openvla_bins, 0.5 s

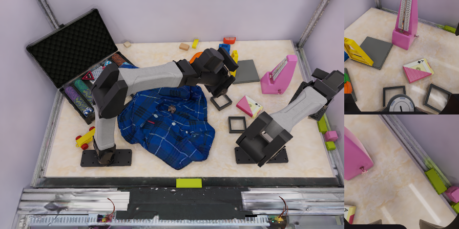R 489 -7 941, 33 3 94, 82 49 -30, 64. L 188 -101 966, 72 2 70, 43 78 -46, 44. Camera 950, -3 -48 -88

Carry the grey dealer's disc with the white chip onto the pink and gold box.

128 128 128 128 128 128 220 179 143 129 129 136 142 109
